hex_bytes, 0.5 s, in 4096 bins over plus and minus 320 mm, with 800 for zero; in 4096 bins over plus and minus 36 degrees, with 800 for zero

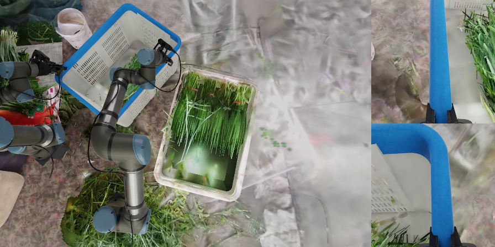R -103 1210 674, 30 84 45, 79 5 -61, 14. L -711 1202 608, 41 79 45, 79 -6 -62, 14. Camera 1537, 0 98 22, 100 0 0

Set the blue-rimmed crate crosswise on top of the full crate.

81C7FA7D3800800800FEF8248007D5800800800FFF
